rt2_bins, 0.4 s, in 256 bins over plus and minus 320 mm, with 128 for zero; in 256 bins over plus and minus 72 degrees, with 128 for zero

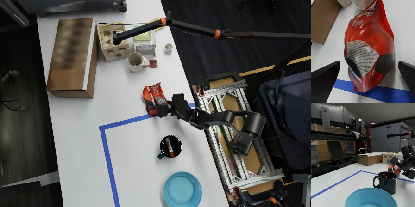R 294 -303 60, 52 -67 -54, -78 -11 -62, 85. Camera 403 -43 1078, -7 -25 -96, -96 27 0

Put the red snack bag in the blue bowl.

0 131 124 125 128 128 128 0
